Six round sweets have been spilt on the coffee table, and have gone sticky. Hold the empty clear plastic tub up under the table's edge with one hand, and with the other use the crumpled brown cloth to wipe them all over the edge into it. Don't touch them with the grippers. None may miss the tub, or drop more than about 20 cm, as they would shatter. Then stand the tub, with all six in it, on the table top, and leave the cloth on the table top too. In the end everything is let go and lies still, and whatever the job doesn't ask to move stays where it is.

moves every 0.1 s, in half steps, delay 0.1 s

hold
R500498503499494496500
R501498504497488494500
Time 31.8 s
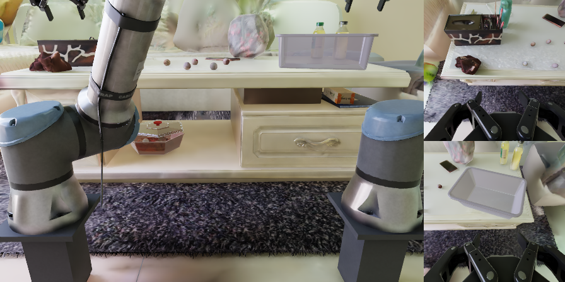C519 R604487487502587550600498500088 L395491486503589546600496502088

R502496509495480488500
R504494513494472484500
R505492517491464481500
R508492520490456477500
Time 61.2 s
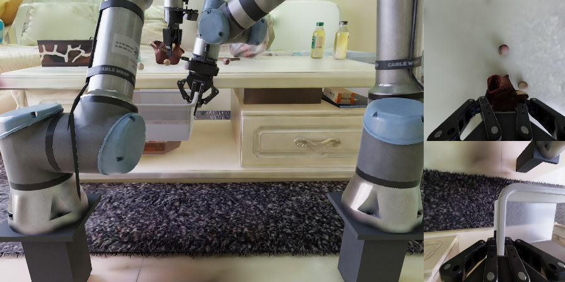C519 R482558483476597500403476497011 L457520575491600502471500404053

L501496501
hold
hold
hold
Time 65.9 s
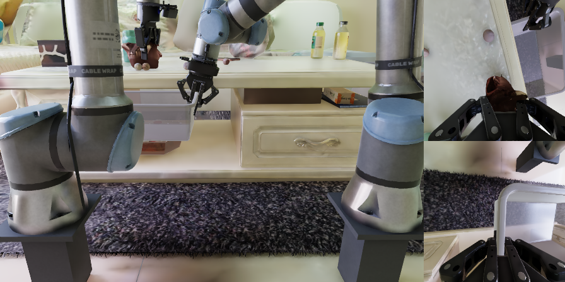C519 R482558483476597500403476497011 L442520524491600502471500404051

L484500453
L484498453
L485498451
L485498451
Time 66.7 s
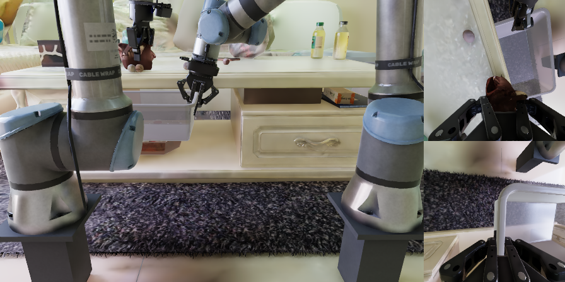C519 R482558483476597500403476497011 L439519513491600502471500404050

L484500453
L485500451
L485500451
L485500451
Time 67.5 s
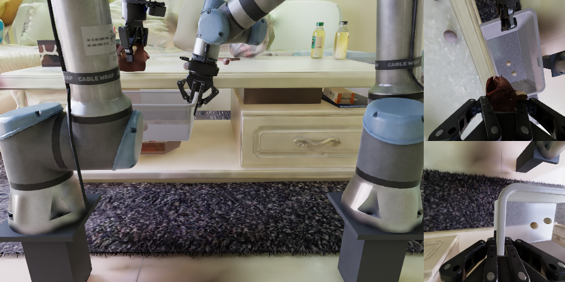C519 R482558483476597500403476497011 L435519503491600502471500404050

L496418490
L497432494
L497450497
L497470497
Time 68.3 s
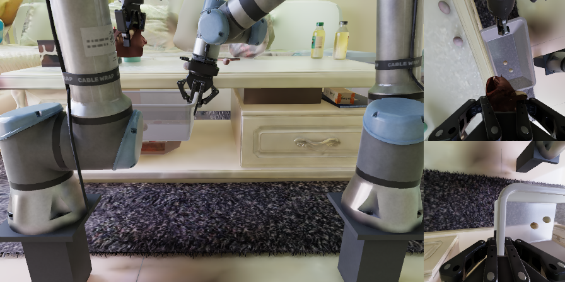C519 R482558483476597500403476497011 L435508501491600502471500404050

L500504500
L500506500
L500506500
L500506500
hold
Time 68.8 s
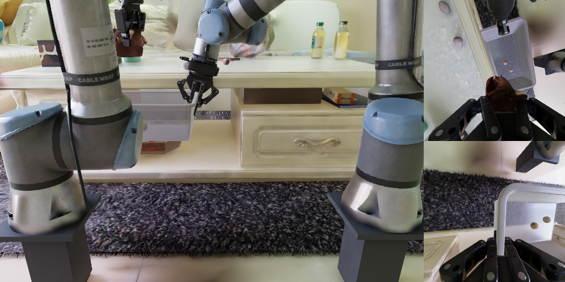C519 R482558483476597500403476497011 L435508501491600503471500404050

hold
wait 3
R549496506
R659494511
R762496504
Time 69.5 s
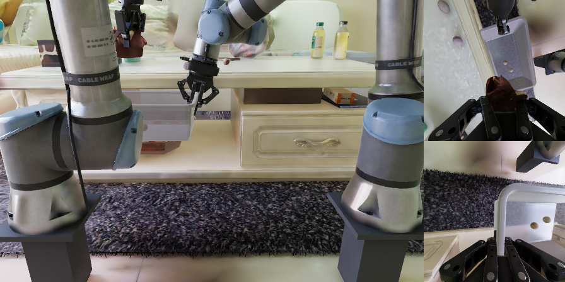C519 R483558483476597500403476497011 L435508501491600502471500404050

R741496502
R730502490
R656504487
R598504489
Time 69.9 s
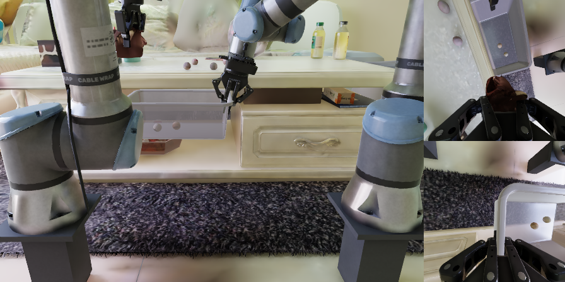C519 R511557484476597500403476497011 L435508501491600502471500404050

R556504493
R529502496
R514500498
R507500499
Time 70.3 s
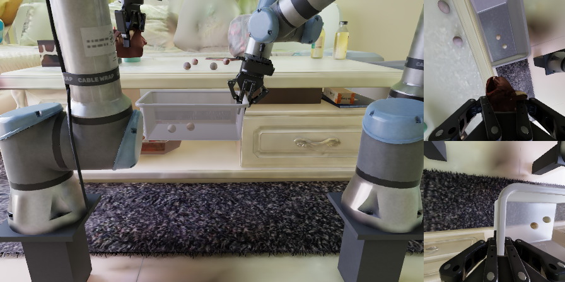C519 R520558483476597500403476497011 L435508501491600502471500404050

hold
hold
hold
hold
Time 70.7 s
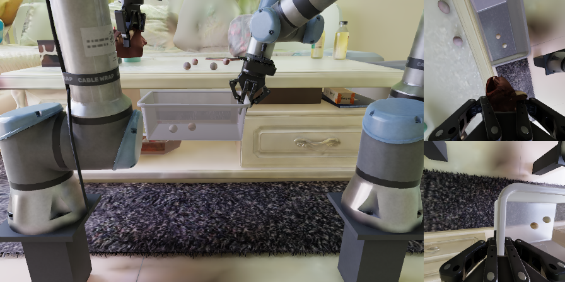C519 R521558483476597500403476497011 L435508501491600502471500404050

L501496507
L506490524501496499490
L513478553501492499490
L523468587503488500490
L537460623503484500490
L550456655506480500490
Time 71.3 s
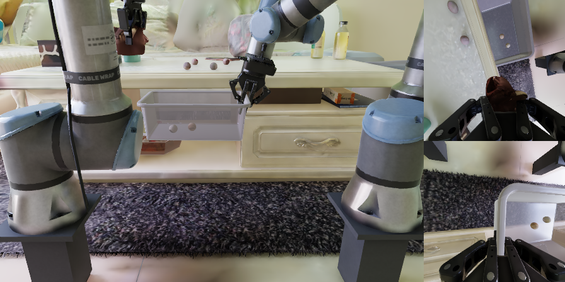C519 R521558483476597500403476497011 L436506507492600503474501403050

L564456683506478500490
L579464702506474500490
L595476714507472499490
L608492718508470500490
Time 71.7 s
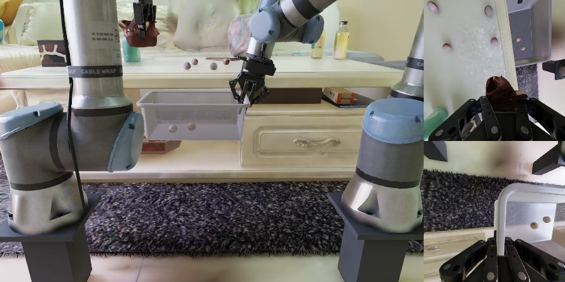C519 R520558483476597500403476497011 L443501528491600504483503402050

L618508715508470500490
L625526705508470500490
L629540688507472499490
L627552668507472499490
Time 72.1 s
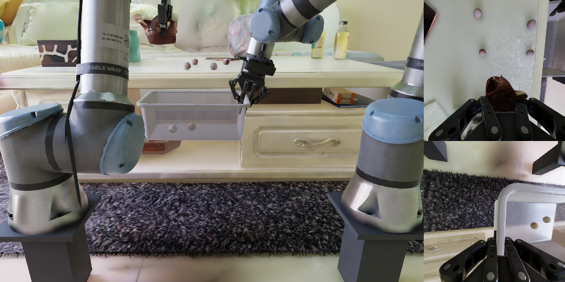C519 R520558483476597500403476497011 L456500554491599507495506400050

L621558644507476499490
L608560618506478497490
L591554590504482499490
L569542564504486499490
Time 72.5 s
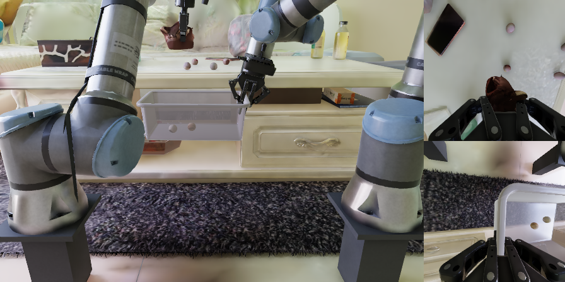C519 R520558483476597500403476497011 L470507572490599509506509401050

L545530540503492500490
L526518522
L515510511
L507506505
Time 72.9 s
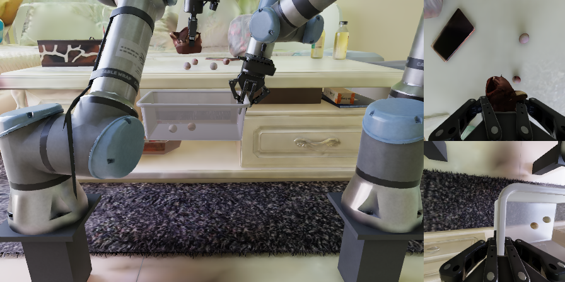C519 R520558483476597500403476497011 L476511578490599510510511401050

L504504502
hold
hold
hold
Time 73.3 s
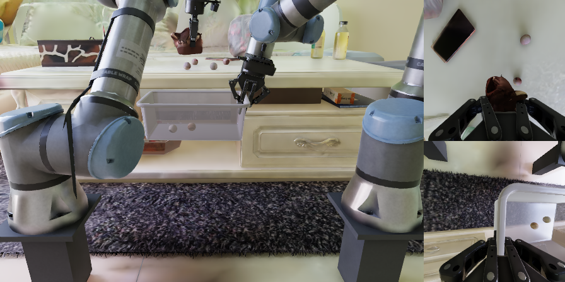C519 R520558483476597500403476497011 L477511579490599510510511401050

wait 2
L501510499
L501520499
L504530499
L506536497
L507538496
L507540493
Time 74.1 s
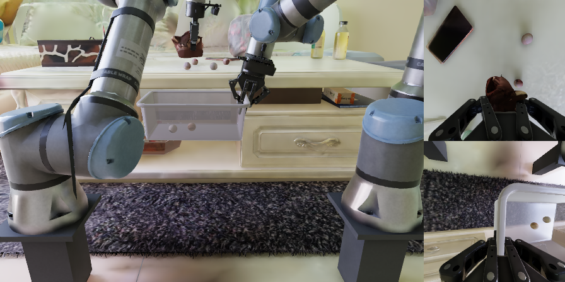C519 R520558483476597500403476497011 L478515579490599509510510401050

L506530483499500499490
L507522472
L504512463
L505504458497500500490
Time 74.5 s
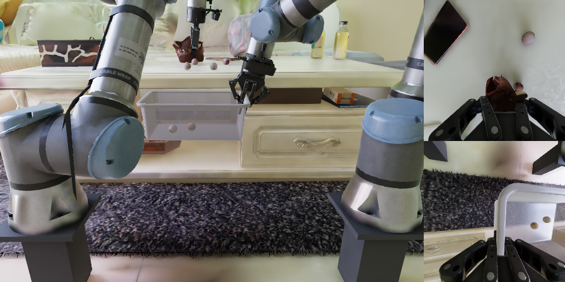C519 R520558483476597500403476497011 L478520577490599509510510401050

L505500455
L505498452496500498490
L505498452
L505498452496500498490
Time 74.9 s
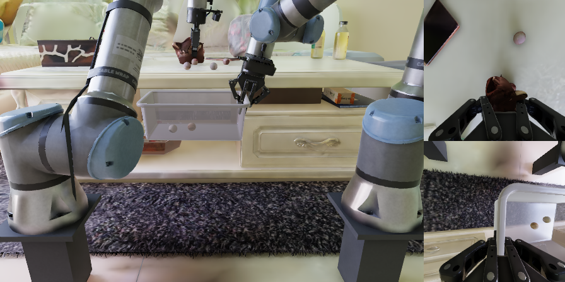C519 R520558483476597500403476497011 L479520572490599508510508401050

L505496452
L505496452497500500490
L505496452497500500490
L505496452
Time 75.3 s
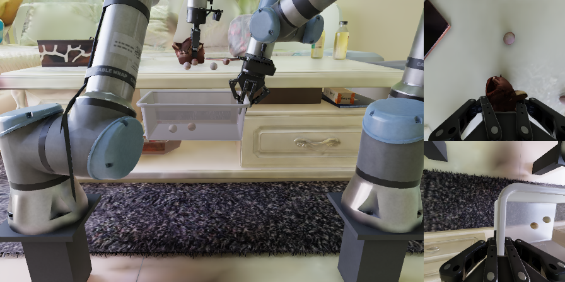C519 R520558483476597500403476497011 L479520566491599506510507401050

L505498452496500498490
L505498452
L505498452496500498490
L505498452
